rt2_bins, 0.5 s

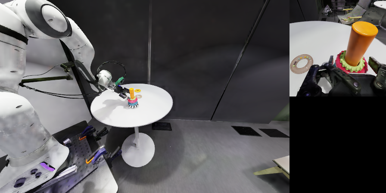R 591 109 108, 57 -65 -50, -75 -66 0, 84. Camera 192 -485 498, 61 63 -49, 72 -70 -1

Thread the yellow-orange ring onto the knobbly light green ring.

0 112 170 149 141 124 122 131
